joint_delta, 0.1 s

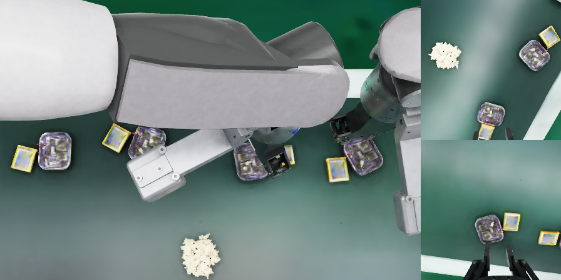R joints 105 46 -132 -106 -24 -37 49, 352 -196 49, 0 0 -100, -17 99 0, 23. L joints -99 -2 118 -84 40 -59 -33, 328 -70 69, 0 0 -100, 89 46 0, 40. Camera 149 0 857, 23 -1 -97, 0 -100 1

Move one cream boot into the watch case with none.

done
